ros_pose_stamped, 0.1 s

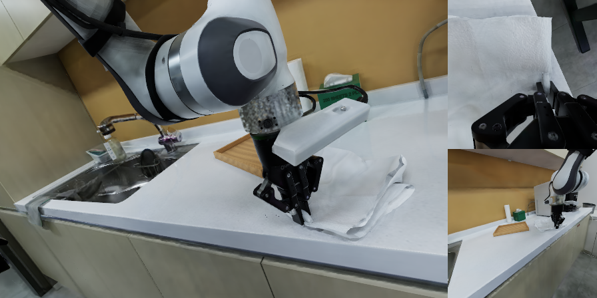R 486 -33 21, 0 0 -100, -88 47 0, 8. Camera 162 -199 294, 73 61 -31, 51 -79 -34
pose: {position: {x: 0.4860, y: -0.0335, z: 0.0206}, orientation: {x: -0.515, y: 0.857, z: 0.000, w: 0.001}}
gripper: {position: 0.0085}

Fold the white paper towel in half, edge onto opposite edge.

pose: {position: {x: 0.4817, y: -0.0318, z: 0.0204}, orientation: {x: -0.514, y: 0.858, z: 0.000, w: 0.001}}
gripper: {position: 0.0000}
